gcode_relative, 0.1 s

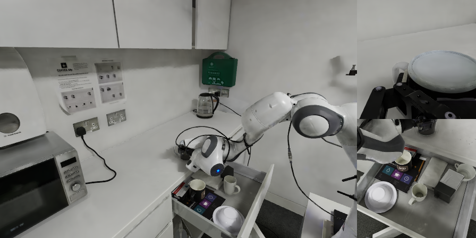R 808 22 77, 88 -45 -13, -46 -89 0, 86. Camera 225 763 612, 61 -71 -36, -76 -65 -2

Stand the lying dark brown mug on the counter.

G91 G1 X0.0 Y0.0 Z0.0 A0.0 B0.0 C0.0 S46.3
